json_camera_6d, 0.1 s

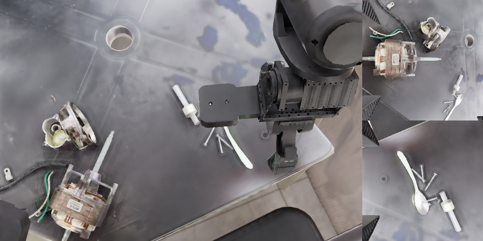R 143 13 815, 0 25 97, -8 -96 25, 108. L -166 153 716, 20 -23 95, 92 37 -10, 108. Camera 821, 0 -25 -97
{"right": {"position": [0.143, 0.013, 0.815], "rotation": [-0.997, 0.078, -0.020, -0.080, -0.964, 0.253], "gripper": 0.108}, "left": {"position": [-0.166, 0.153, 0.716], "rotation": [0.331, -0.900, -0.283, 0.923, 0.371, -0.100], "gripper": 0.108}}

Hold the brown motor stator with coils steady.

{"right": {"position": [0.143, 0.014, 0.815], "rotation": [-0.997, 0.078, -0.020, -0.081, -0.963, 0.255], "gripper": 0.103}, "left": {"position": [-0.166, 0.153, 0.716], "rotation": [0.332, -0.900, -0.282, 0.923, 0.371, -0.099], "gripper": 0.108}}
